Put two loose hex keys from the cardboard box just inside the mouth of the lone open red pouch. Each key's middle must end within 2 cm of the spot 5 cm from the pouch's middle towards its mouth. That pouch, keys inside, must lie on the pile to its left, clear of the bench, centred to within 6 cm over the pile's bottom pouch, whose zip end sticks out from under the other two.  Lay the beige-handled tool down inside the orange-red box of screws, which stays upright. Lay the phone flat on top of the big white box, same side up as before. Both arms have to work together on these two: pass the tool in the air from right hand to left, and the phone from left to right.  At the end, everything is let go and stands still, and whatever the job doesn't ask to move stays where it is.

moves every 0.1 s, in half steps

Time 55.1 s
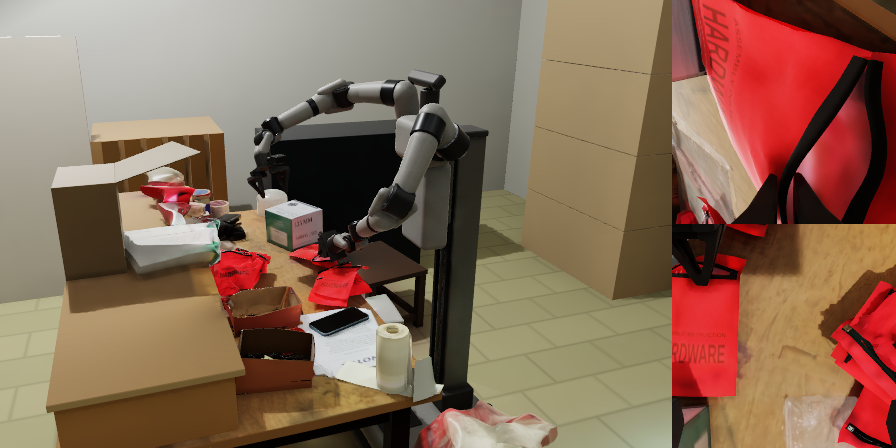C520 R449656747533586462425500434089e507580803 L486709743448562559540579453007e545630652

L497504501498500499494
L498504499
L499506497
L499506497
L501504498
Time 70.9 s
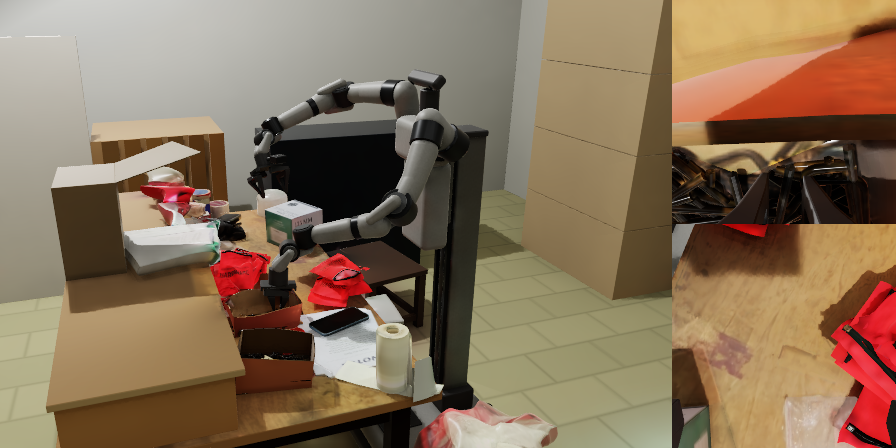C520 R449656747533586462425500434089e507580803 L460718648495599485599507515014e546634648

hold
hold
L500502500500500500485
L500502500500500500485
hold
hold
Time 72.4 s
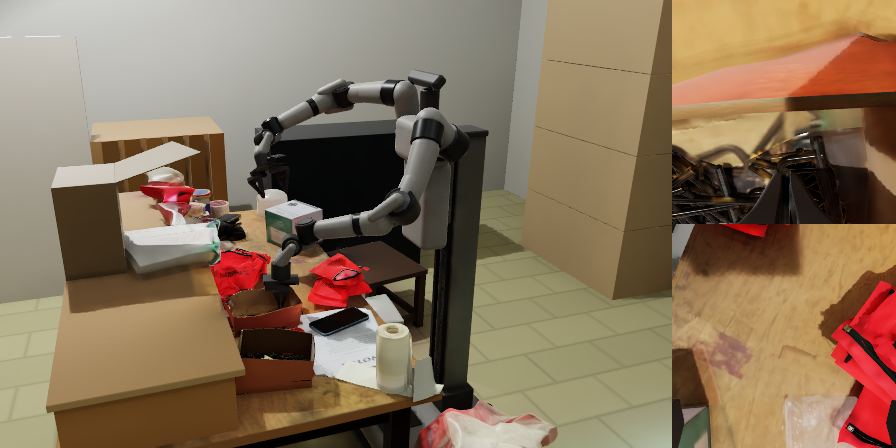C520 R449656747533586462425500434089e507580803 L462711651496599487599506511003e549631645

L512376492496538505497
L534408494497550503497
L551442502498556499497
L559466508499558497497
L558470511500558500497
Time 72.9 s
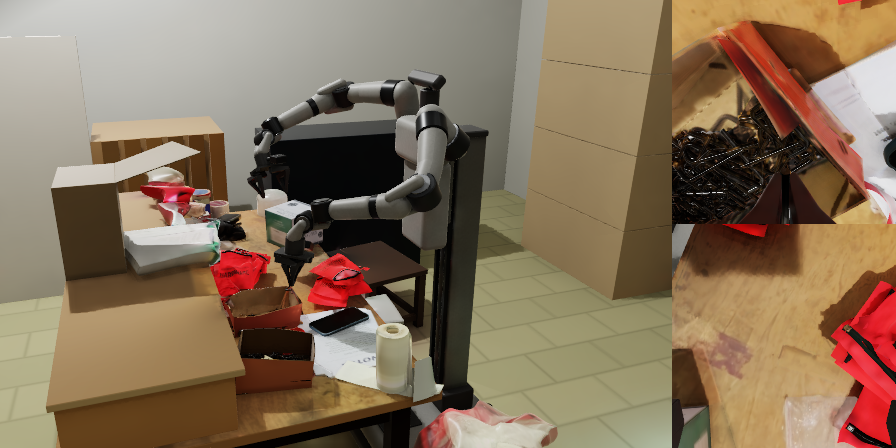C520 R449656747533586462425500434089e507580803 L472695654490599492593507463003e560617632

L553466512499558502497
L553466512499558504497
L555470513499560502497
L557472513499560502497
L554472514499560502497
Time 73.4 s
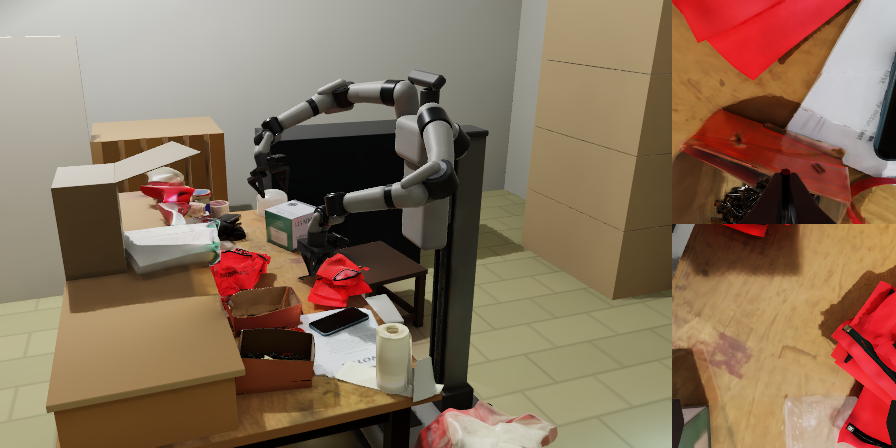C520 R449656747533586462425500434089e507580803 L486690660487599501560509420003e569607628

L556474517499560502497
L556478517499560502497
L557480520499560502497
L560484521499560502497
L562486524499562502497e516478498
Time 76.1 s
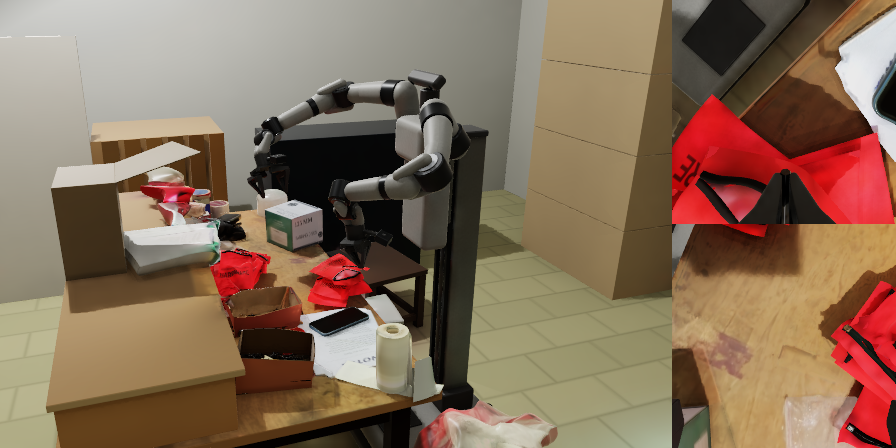C520 R449656747533586462425500434089e507580803 L521690675515599501457508410003e564604630

L495520507480504473497e407472552
L492518514486506480497e421476551
L483514521490504488497
L483512528497500497497
L488514525
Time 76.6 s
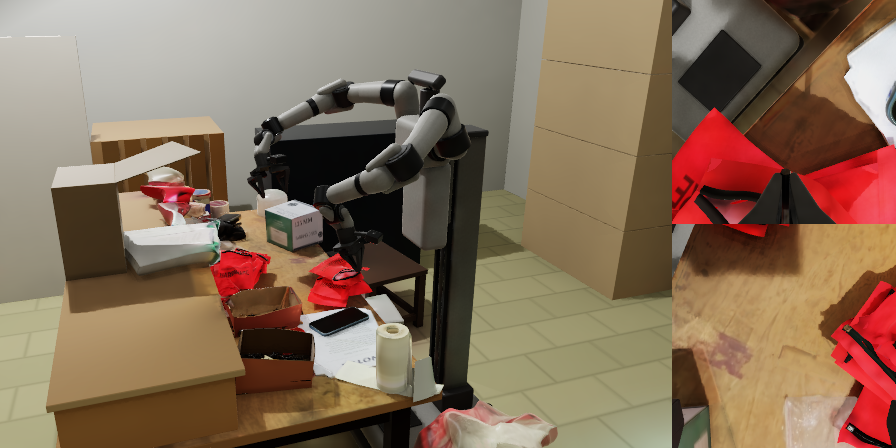C520 R449656747533586462425500434089e507580803 L519695678529595490455504411003e547600640

L496512516
L497512518503500503497
L496512516504498506497
L501512515505498504497e499496502
L501508513e495490507
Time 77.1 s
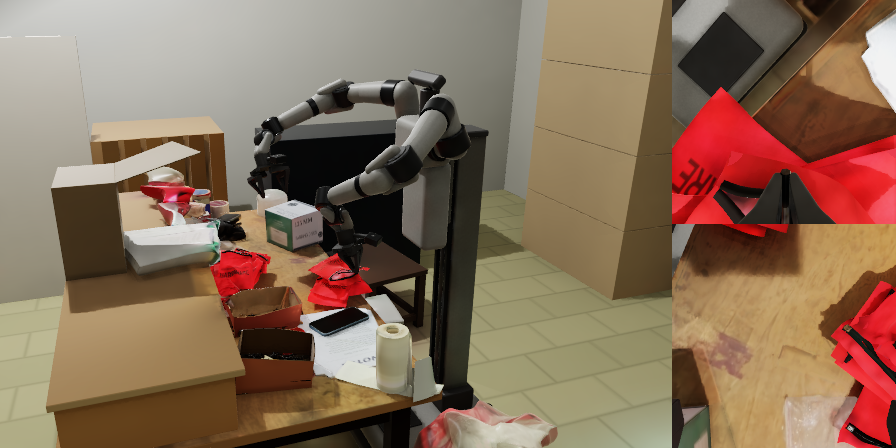C520 R449656747533586462425500434089e507580803 L518698682526596492457504410003e547601641

L501504509503502503497
L494504510503500508497
L497506514504498506497
L500508511504498506497
L503508510
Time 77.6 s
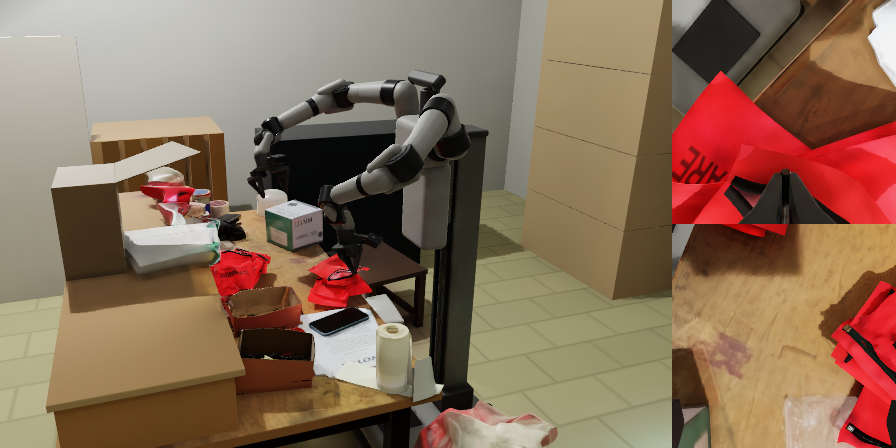C520 R449656747533586462425500434089e507580803 L516698684520598493456503410003e547600640

L505506508
L504504506
L504504506
L502504505
L504502506
L504502501
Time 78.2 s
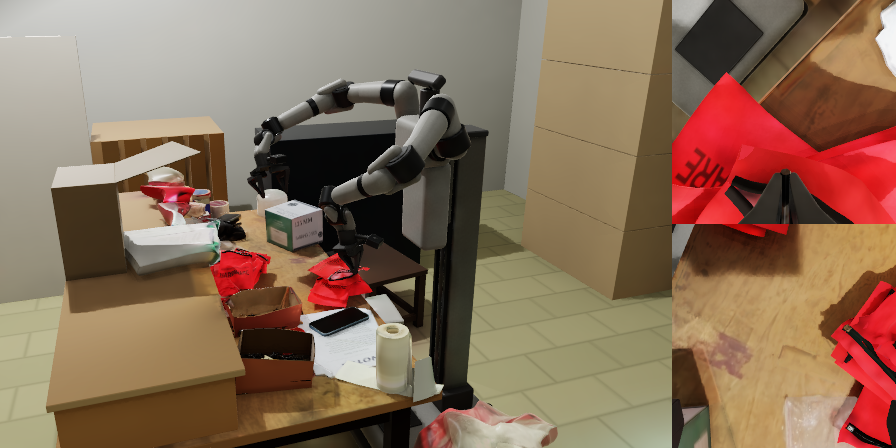C520 R449656747533586462425500434089e507580803 L517699684520598494456503410003e548601640

hold
hold
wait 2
L497498501501506503497
L494494500503514503497
L493496502502510501497
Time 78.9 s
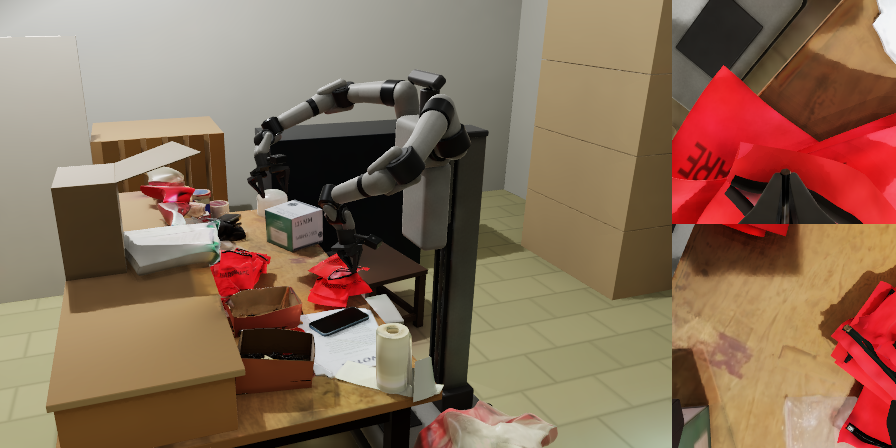C520 R449656747533586462425500434089e507580803 L516698685518598495452504412003e548602640

L494502500
L496502499
L494502500
L490504498
L492502499
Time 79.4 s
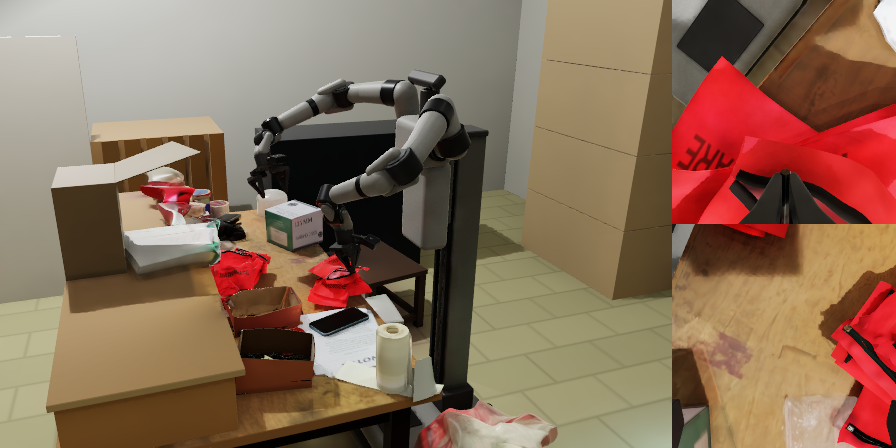C520 R449656747533586462425500434089e507580803 L514699685518598495451504413003e547603641

Le493490506
Le496488505
L498500495
L494498493
L494498493
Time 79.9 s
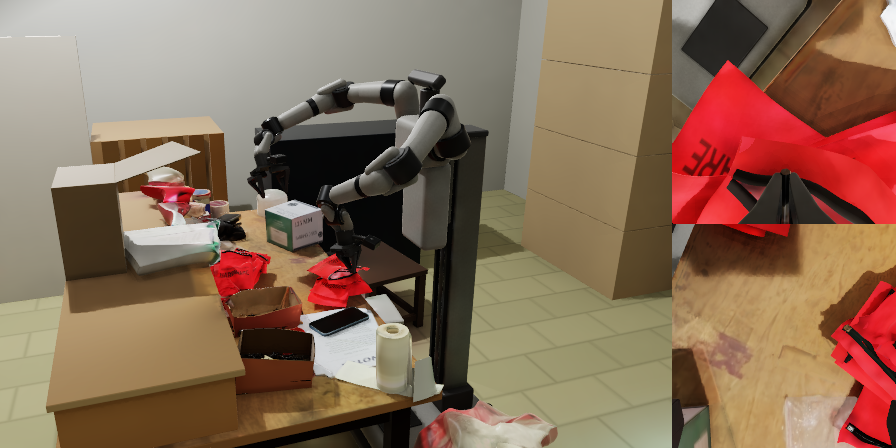C520 R449656747533586462425500434089e507580803 L515699686519598495451505413003e546602641

L496500494
hold
hold
hold
hold
L500500500500500500514
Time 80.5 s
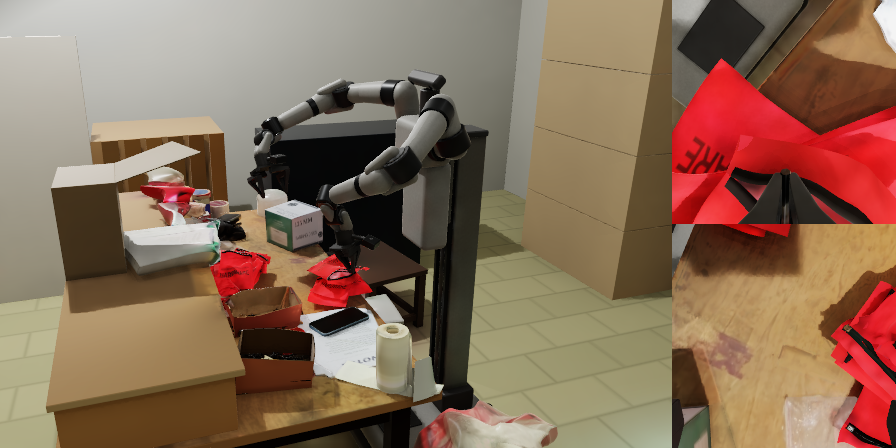C520 R449656747533586462425500434089e507580803 L514699685519598495451505413003e546602641

L500500500500500500509
L500500500500500500506
hold
hold
hold
L495480492501494503500
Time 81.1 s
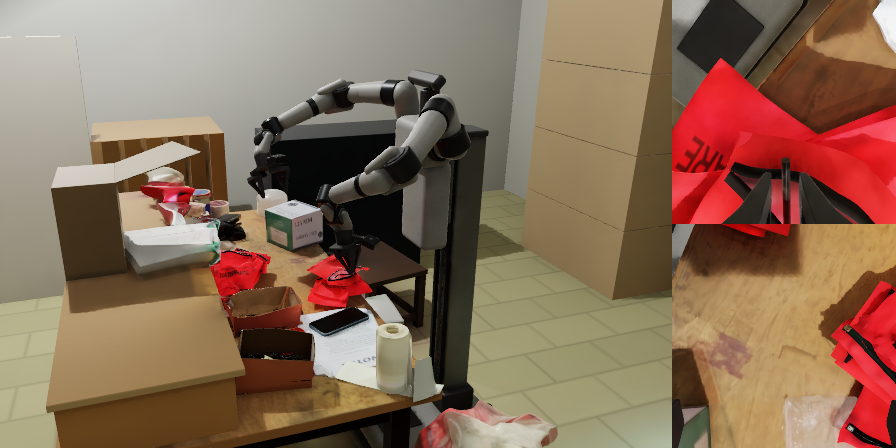C520 R449656747533586462425500434089e507580803 L514699685518598495452504413012e546601641

L487460482501488503500
L467452470500468504500
L446456473503450508500
L438472466500442511500
L446484458496442509500
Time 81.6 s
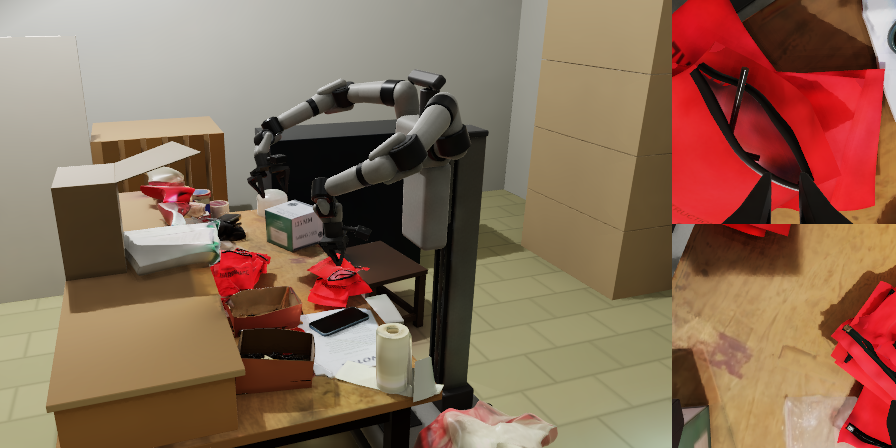C520 R449656747533586462425500434089e507580803 L505690680514599503481505402012e549593639

L452492464495442509500
L453496465495442509500
L459500463495442509500
L459504461495442509500
L459504461495442507500
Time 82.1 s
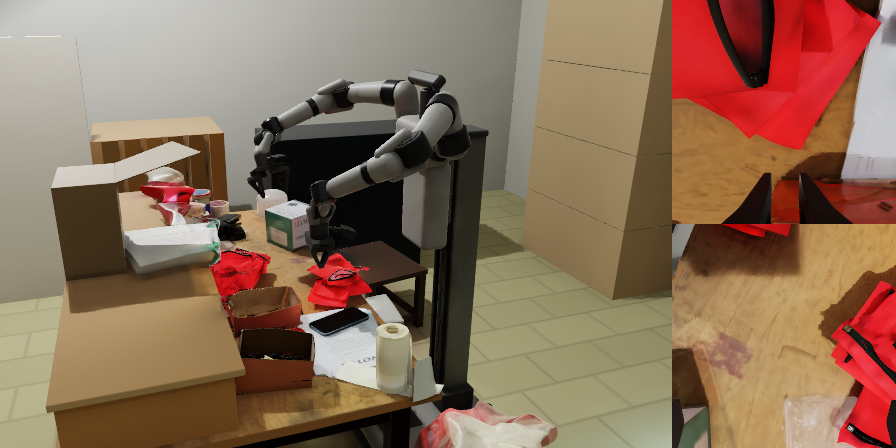C520 R449656747533586462425500434089e507580803 L489689672501600504537503407012e553591638

L460504465495442507500
L462504466495442507500
L462504470497444507500
L461506472497444507500
L463506473498442506500
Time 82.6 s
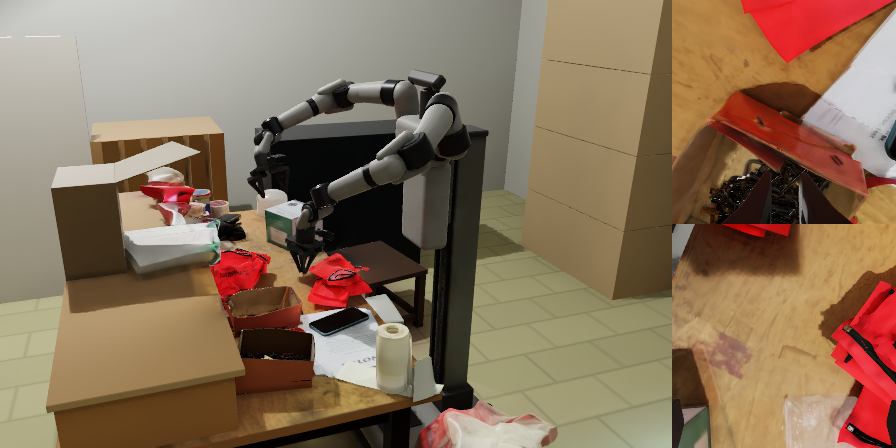C520 R449656747533586462425500434089e507580803 L478689662492600498576505435012e554592637

L464506476498442506500
L460506481497444507500
L460510482498446506500
L460514482500446506500
L460522476498444506500
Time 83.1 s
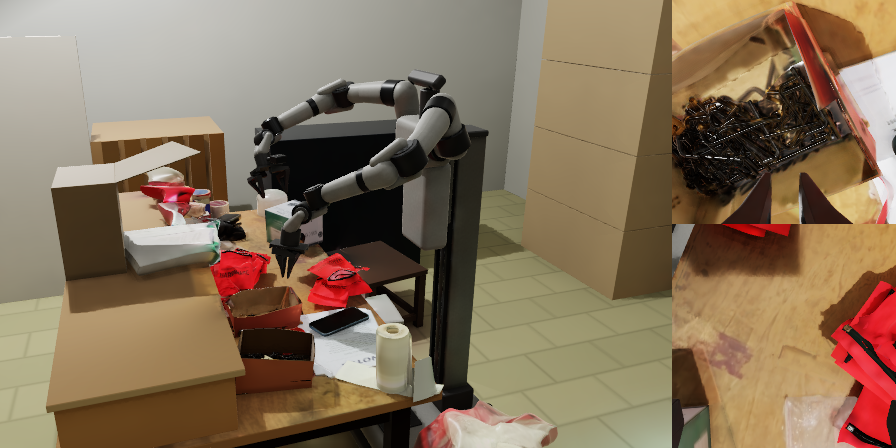C520 R449656747533586462425500434089e507580803 L465689653486598488598512486012e548598639

L460530476496444505500
L454554480497446503504
L451574481497448501500
L472602494499466497500
L489616511501484496500
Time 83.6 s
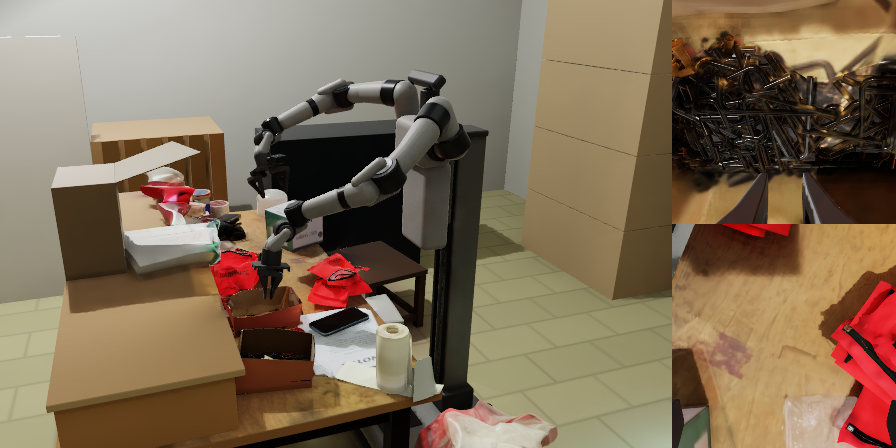C520 R449656747533586462425500434089e507580803 L454701644490597477595516527015e537611649

L500576517503496497500
L505532519
L496500509
L494494504
L495498507
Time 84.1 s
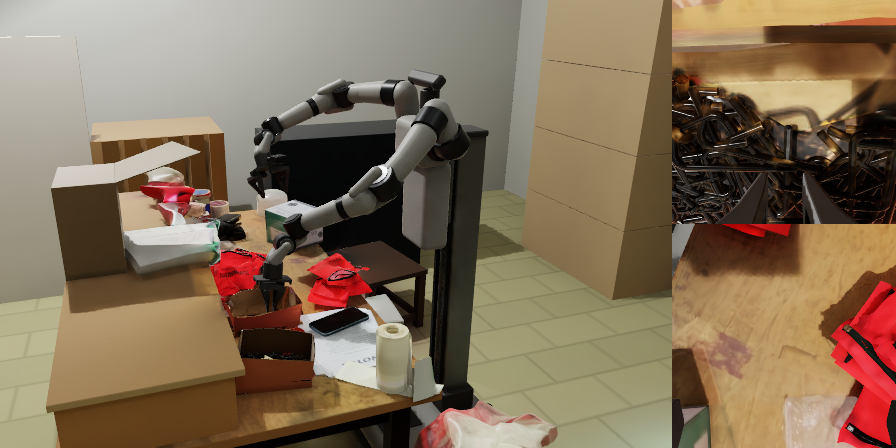C520 R449656747533586462425500434089e507580803 L455712645493597478595514529015e535618653

L498498506
L498498506
L498500506
hold
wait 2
L501508498
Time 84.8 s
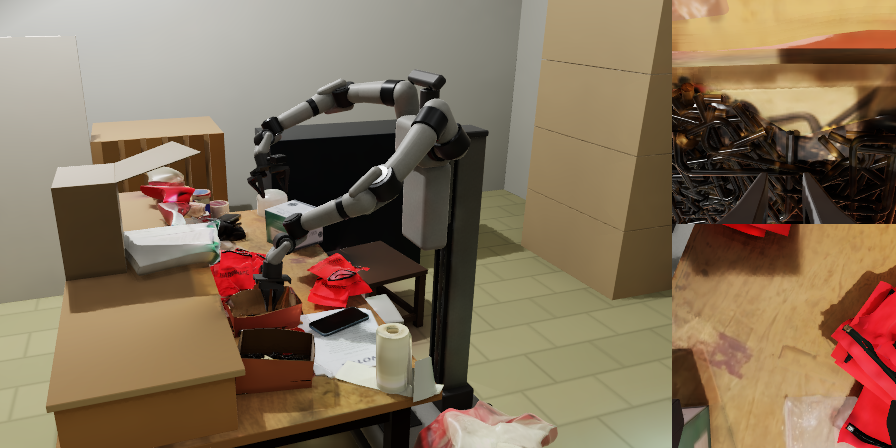C520 R449656747533586462425500434089e507580803 L454712646492597479595514528015e535618654

L502516501
L501518503
L506518502
L506518500
L504516500
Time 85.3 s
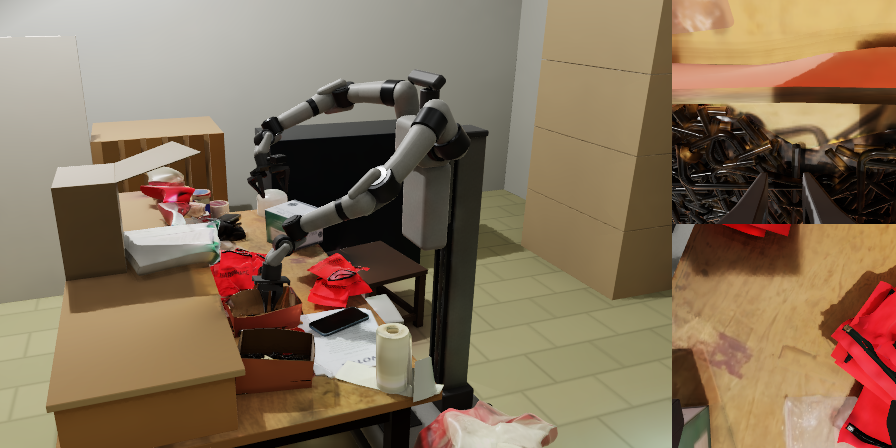C520 R449656747533586462425500434089e507580803 L454713647491597478595515528015e534619655

L504518500
L504520501
L504516501
L506512502
L504508500
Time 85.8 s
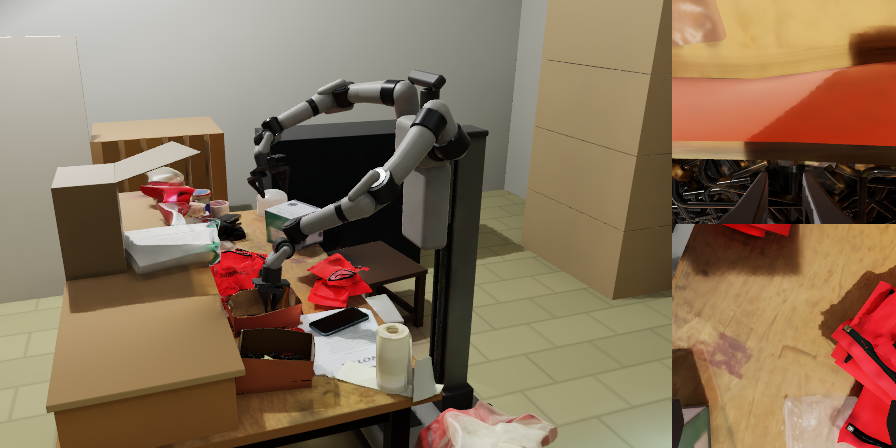C520 R449656747533586462425500434089e507580803 L453716647491597479595515528015e534620656

L504506500
L505506498
L504506500
L504506500
L503504499
hold
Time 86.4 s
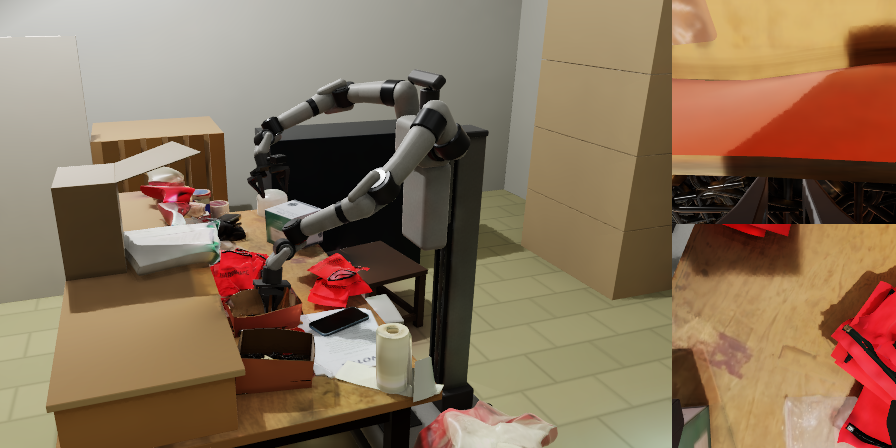C520 R449656747533586462425500434089e507580803 L454716647492597479595514528015e534621656

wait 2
L500502500
L500506500
L500506500
L501508503
L501508503
L500500500
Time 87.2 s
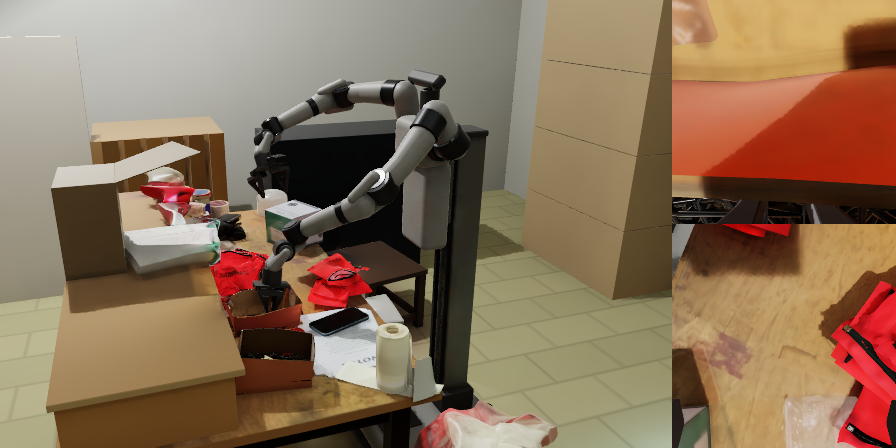C520 R449656747533586462425500434089e507580803 L454717647492597478595515528015e534621657

hold
hold
hold
L499502502500500500485
L499504502500500500485
L503504499
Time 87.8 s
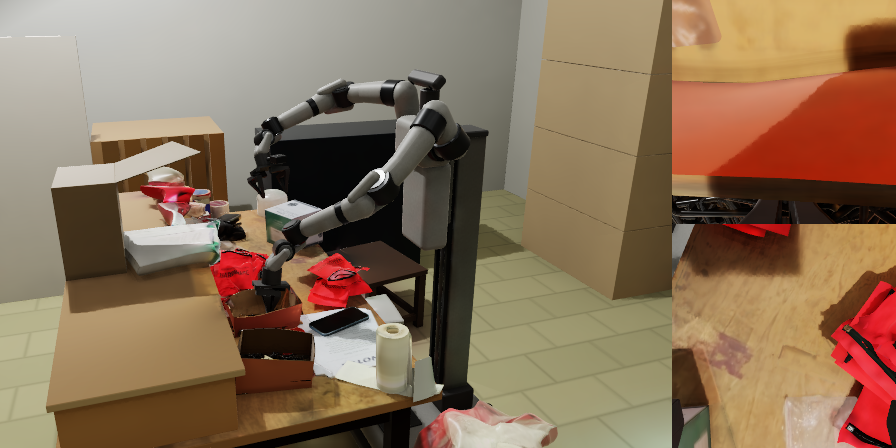C520 R449656747533586462425500434089e507580803 L454717647491597478595515528003e534621656

L503504499
L502504501
L503504499
L503504499
L503504499
L503504499
L503504499
L504466500500502500497
L504428500
L510396497500522500497
L511382494497540501497
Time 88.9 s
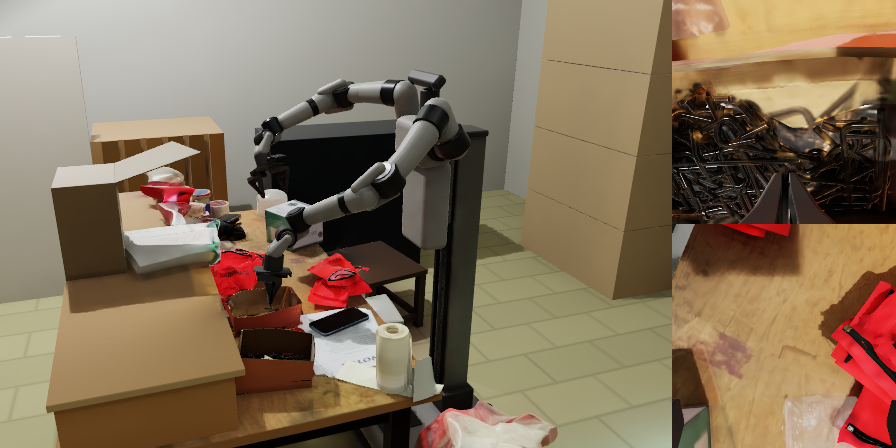C520 R449656747533586462425500434089e507580803 L455704649489598481597514517003e538613649

L535414498499550497497
L547448501500552496497
L555468508500554496497
L554474510497556497497
L549472512498558499497
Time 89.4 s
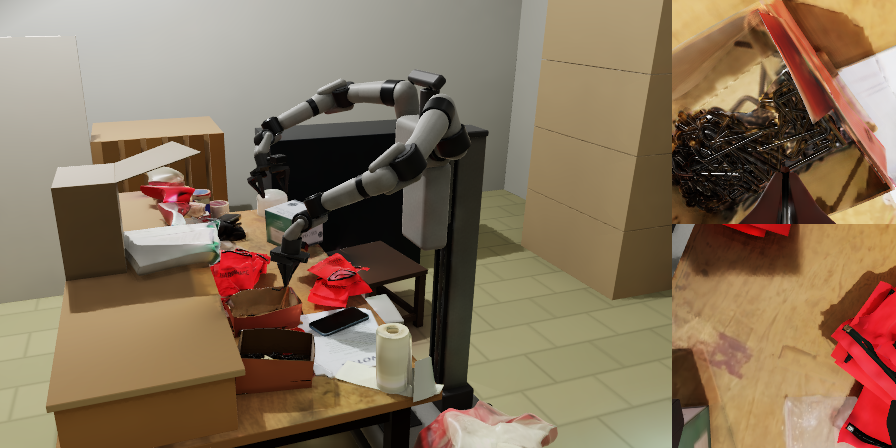C520 R449656747533586462425500434089e507580803 L466695653486598487596511473003e549599639

L546470513498558499497
L551474513499556497497
L552478516499556497497
L549478517499558497497
L550478519499558497497
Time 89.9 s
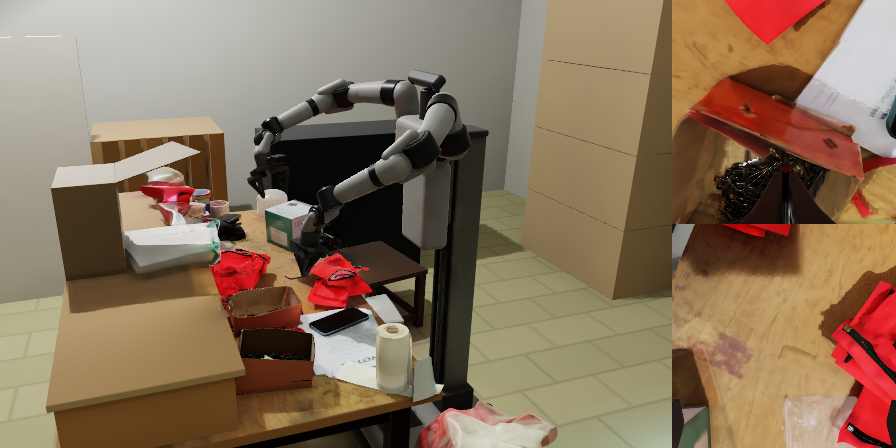C520 R449656747533586462425500434089e507580803 L480689659484599497564508424003e557590635

L550478519500558500497
L552480520500558500497
L555484519499556497497
L555486523497556497497
L556488526496558499497
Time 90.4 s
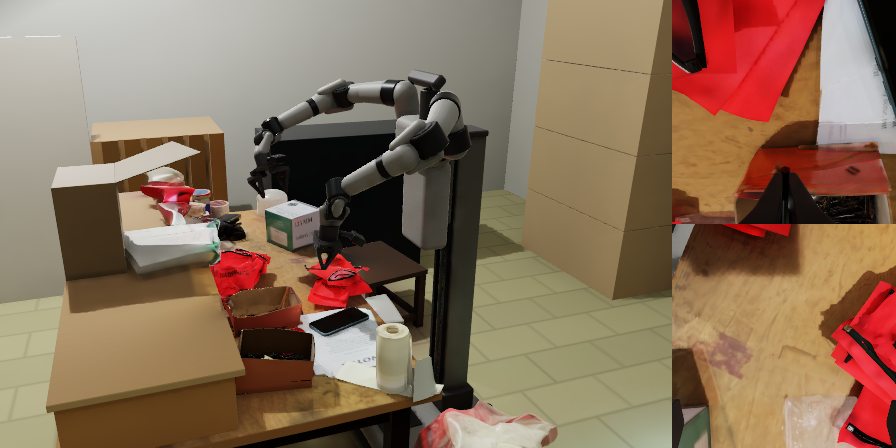C520 R449656747533586462425500434089e507580803 L495686664486599504517506402003e562584635

L558490527498560499497
L559492525498558499497
L560494523498556499497
L561494525498558499497
L561494525496558499497
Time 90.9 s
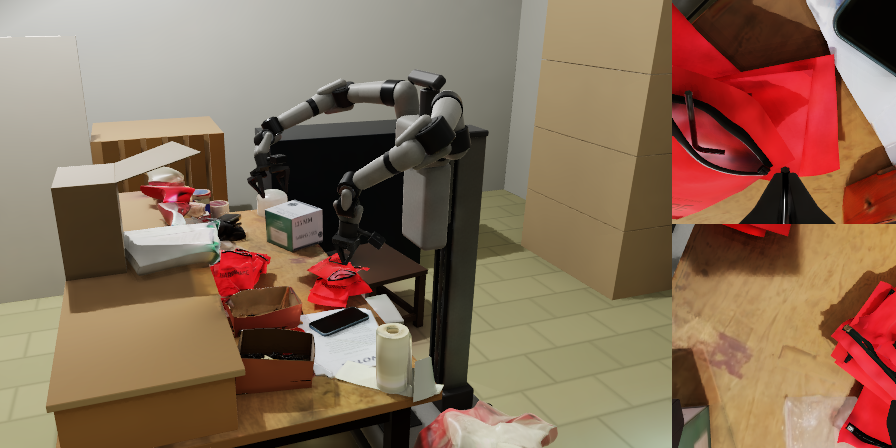C520 R449656747533586462425500434089e507580803 L510686671491599508464504407003e565581635

L534494517498534499497
L508494507500510500497
L498496499
L498496499
L498496499
L498496499
hold
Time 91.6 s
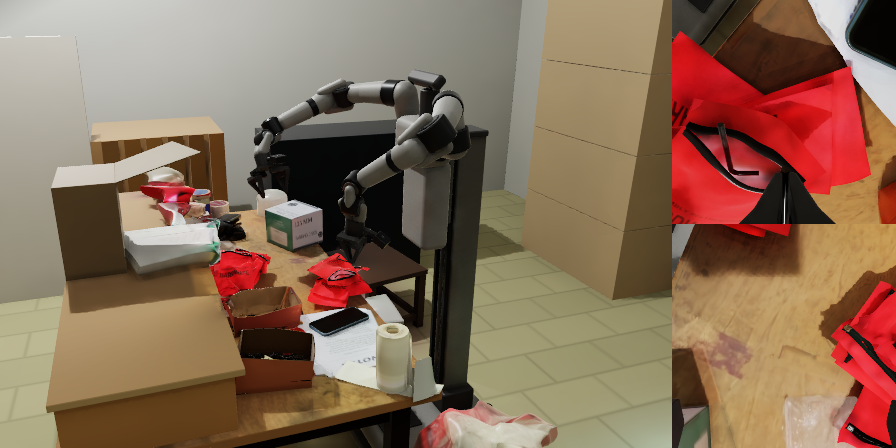C520 R449656747533586462425500434089e507580803 L514685673493599508455504411003e565580635

hold
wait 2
L502512501496502488498
L504526500491504473498
L499532504489506466498
L504534512491506467498
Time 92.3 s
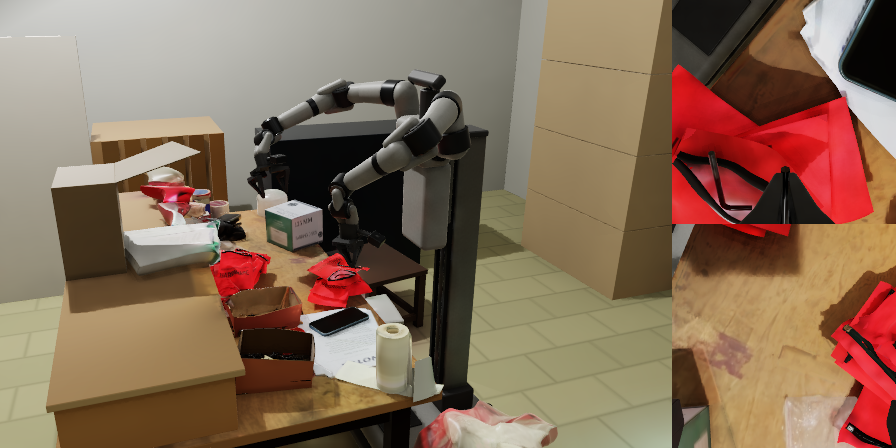C520 R449656747533586462425500434089e507580803 L514688671508600502454506412003e558583638

L508534514491506467498
L506534511491506467498
L500530517495504474498
L498526527498504482498
L497520531501502492498
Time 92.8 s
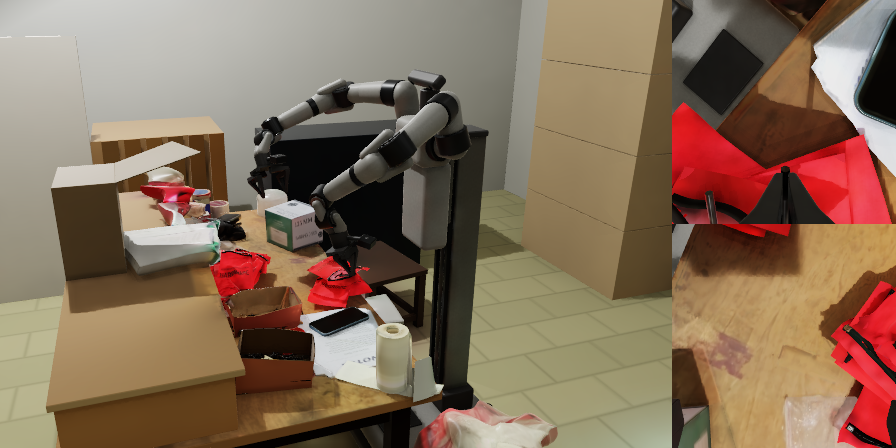C520 R449656747533586462425500434089e507580803 L515696673532595494452511413002e543592646

L493518534
L490514531503500503498e485500518
L490514526502500505498e488496515
L496506516
L491504512502498505498
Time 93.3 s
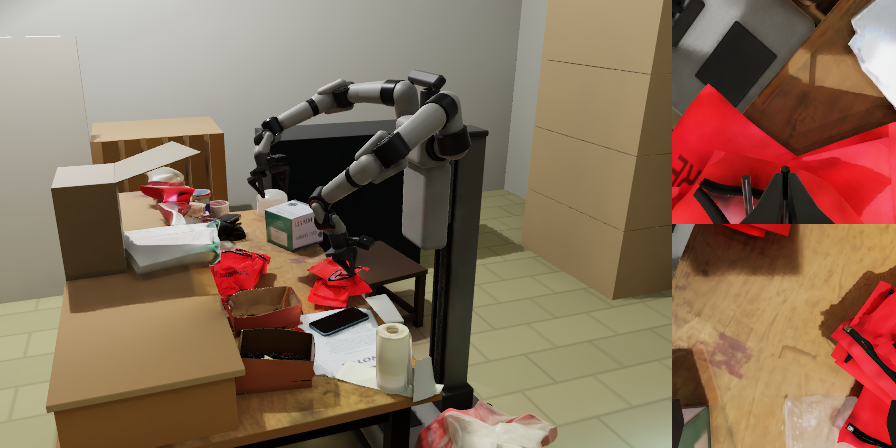C520 R449656747533586462425500434089e507580803 L514698680531595497452513413002e540594649

L491506512503498508498
L494506515503498508498
L500504511
L499504513503500503498
L497506514504500506498
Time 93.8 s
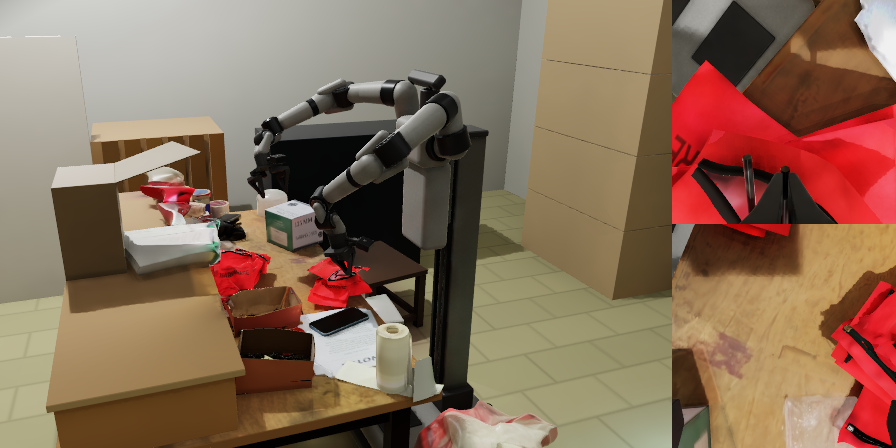C520 R449656747533586462425500434089e507580803 L512699682526597499453512413002e540594648

L499508515503500508498
L500506511502500507498
L502504507
L503504503
L503504503
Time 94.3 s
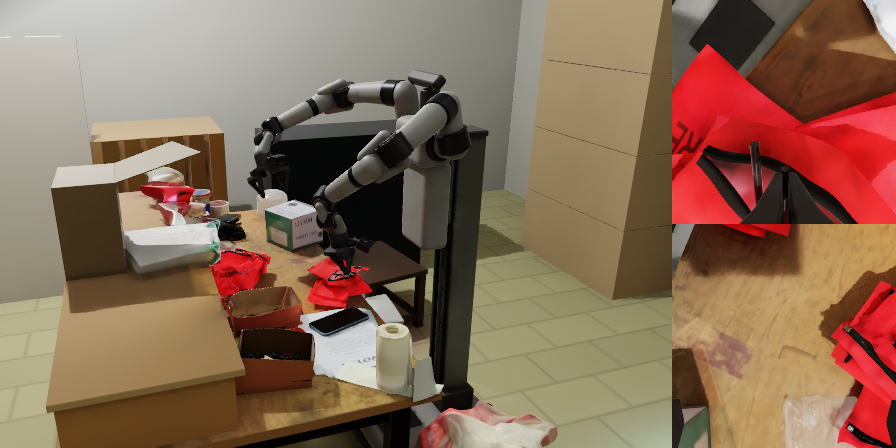C520 R449656747533586462425500434089e507580803 L511700683522598501453511413002e541593647

L503502503
L503502503
L503502503
hold
hold
L501502503501500498514
